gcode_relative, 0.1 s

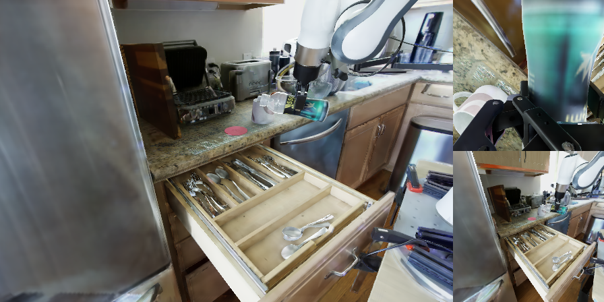R 474 -52 114, 25 -28 -93, -39 85 -36, 62. Camera 152 650 340, 61 -65 -46, -74 -67 -4

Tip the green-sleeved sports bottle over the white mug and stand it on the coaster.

G91 G1 X10.5 Y-20.7 Z9.1 A-2.3 B-1.5 C-3.1 S22.7
